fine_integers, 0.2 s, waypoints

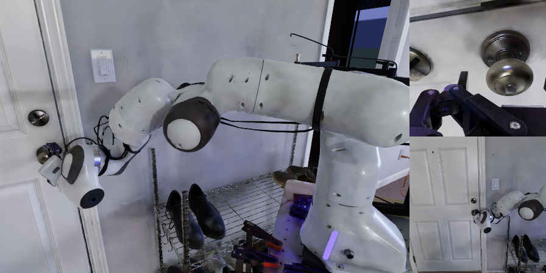R 944 50 108, 96 -24 10, 13 12 -98, 87. Camera 86 527 471, 39 -86 -34, -91 -41 0
94394,5007,10765,-8959,13531,-13266,8705

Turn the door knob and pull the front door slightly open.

94706,4697,10466,-8896,13778,-12892,8760
